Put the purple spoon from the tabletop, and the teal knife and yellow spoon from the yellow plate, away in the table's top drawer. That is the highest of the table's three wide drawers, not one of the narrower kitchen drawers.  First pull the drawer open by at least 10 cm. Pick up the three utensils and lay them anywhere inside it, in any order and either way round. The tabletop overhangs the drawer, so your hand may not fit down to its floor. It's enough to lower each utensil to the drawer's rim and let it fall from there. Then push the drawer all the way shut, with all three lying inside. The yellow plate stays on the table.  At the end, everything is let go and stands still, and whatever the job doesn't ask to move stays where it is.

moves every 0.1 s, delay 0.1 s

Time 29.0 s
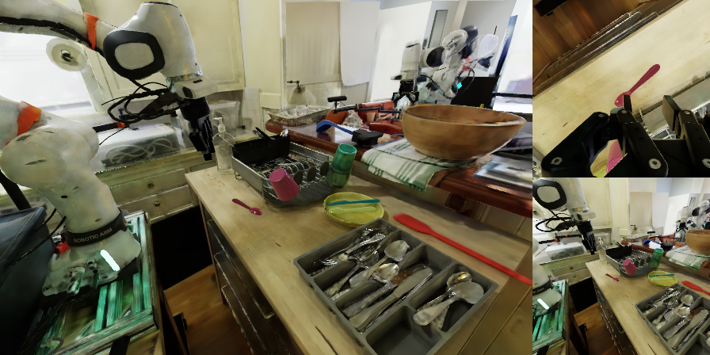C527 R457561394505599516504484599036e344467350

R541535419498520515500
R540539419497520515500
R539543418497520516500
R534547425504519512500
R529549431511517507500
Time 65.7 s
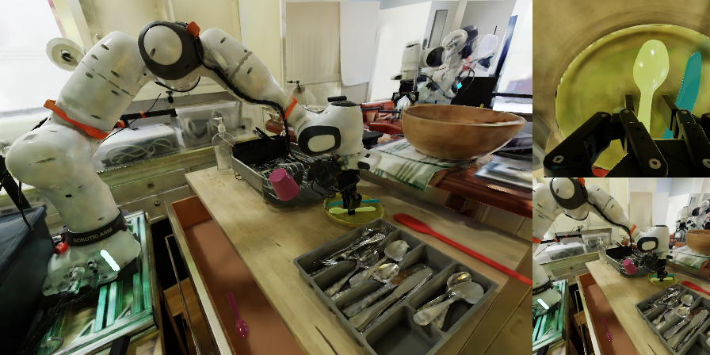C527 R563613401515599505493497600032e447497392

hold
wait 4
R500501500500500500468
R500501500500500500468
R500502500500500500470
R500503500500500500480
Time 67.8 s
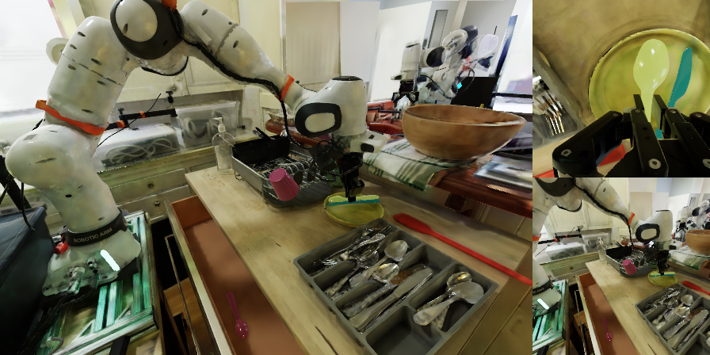C527 R560598394515599506493495600014e441487388

R502498498
R502497498
R502497499
R502497499
R502497499
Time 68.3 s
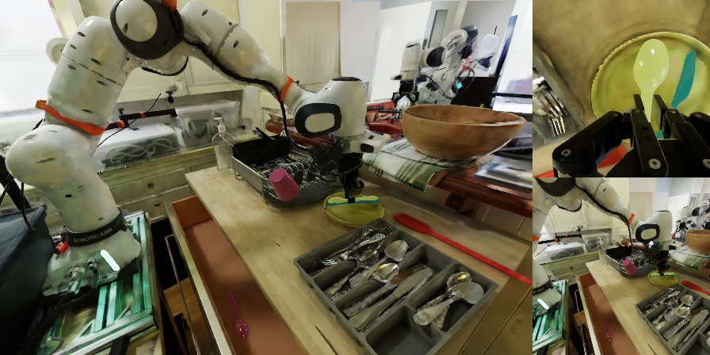C527 R560598394515599505492496600014e441487388

R502498499
hold
hold
hold
hold
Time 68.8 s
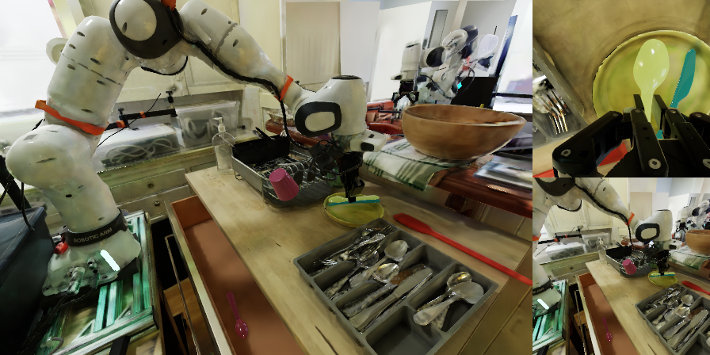C527 R560597393515599505493496600014e441486388

hold
hold
R492499496501503501490
R482498492502505501490
R458495481505512503490
R436491473507517504490
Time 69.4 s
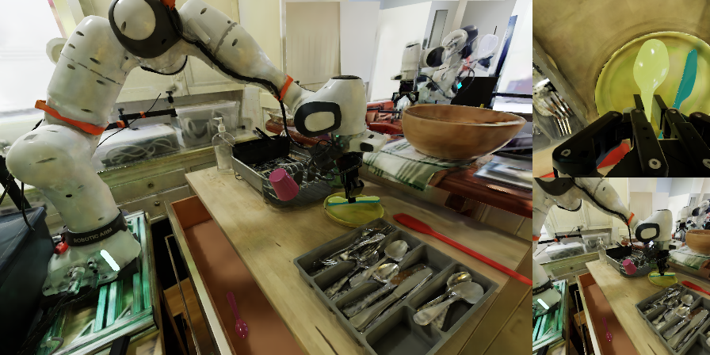C527 R559597392515599504496496600014e439485387

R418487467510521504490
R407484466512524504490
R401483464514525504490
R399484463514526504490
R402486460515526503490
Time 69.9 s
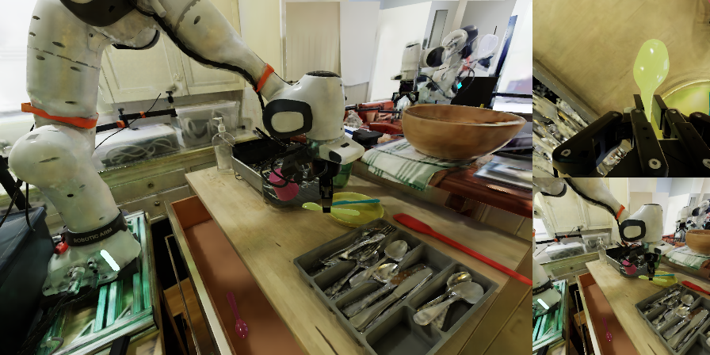C527 R531594374509599509526489596011e424470378

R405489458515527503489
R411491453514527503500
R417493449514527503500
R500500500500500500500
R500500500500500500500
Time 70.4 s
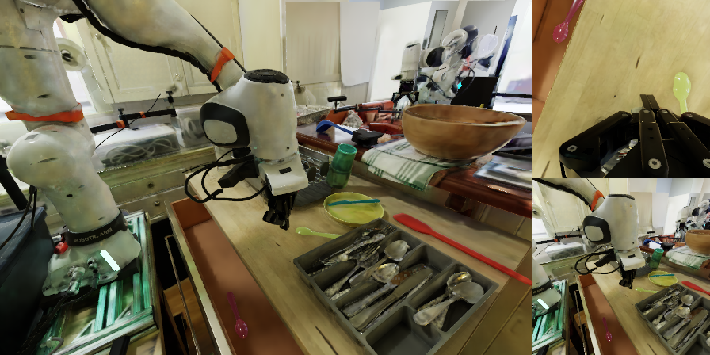C527 R504592354508598520555479581000e407460366

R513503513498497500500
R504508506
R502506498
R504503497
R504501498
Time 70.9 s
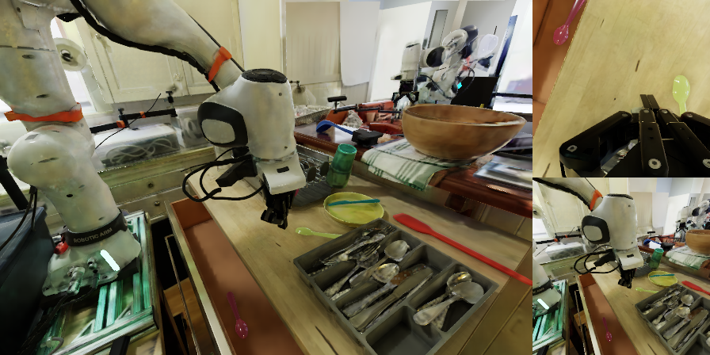C527 R506592358507598519552481583000e407460366

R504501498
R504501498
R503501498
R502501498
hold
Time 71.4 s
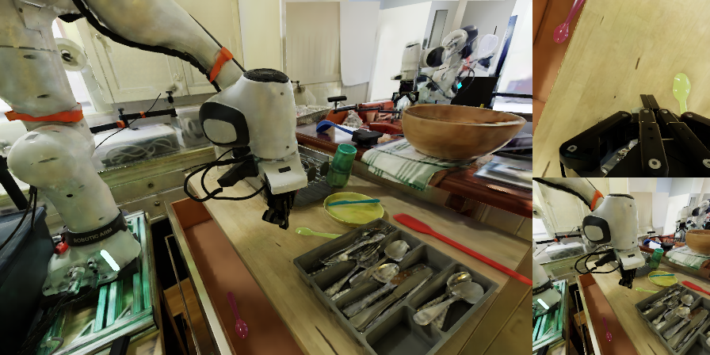C527 R507592358507598518552481583000e407460366

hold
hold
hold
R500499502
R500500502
